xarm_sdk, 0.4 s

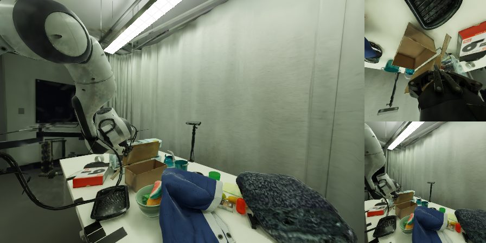R 516 405 204, 46 42 -78, -62 78 5, 0. Camera 184 -391 456, 72 69 -4, 69 -72 3
arm.set_servo_cartesian([515.6, 405.1, 204.0, 176.2, 38.3, -144.2])
arm.set_gripper_position(2)

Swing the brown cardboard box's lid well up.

arm.set_servo_cartesian([518.5, 444.3, 205.8, 176.0, 38.2, -135.5])
arm.set_gripper_position(1)
